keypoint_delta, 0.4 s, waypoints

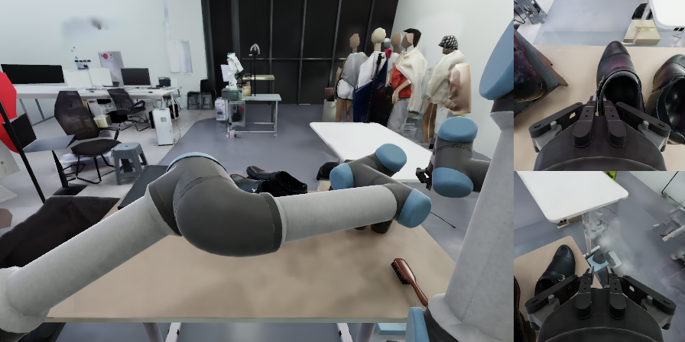R 602 413 712, 37 82 44, 83 -8 -55, 25. L 311 488 730, -12 84 53, 99 8 11, 9. Camera 583, 0 45 90, 100 0 0

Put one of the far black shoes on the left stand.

R500500500504499498496500503 L499491502493499500510500502
